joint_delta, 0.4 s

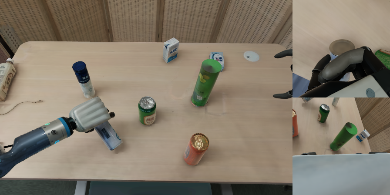R joints 14 -65 8 -91 -82 78 7, 398 -358 272, 37 73 -58, 89 -9 45, 104, tips -23 66 135, -33 160 136, -38 86 86, -49 82 73, -63 83 57. L joints -44 -87 20 -89 83 74 45, 328 173 95, 18 -5 -98, 60 -78 15, 52, tips -2 88 126, 11 136 143, 18 81 83, 34 79 73, 50 85 61. Camera 2 0 704, 58 2 -81, 3 -100 0

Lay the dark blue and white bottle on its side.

L477510494564484436261448t500500500i500499500
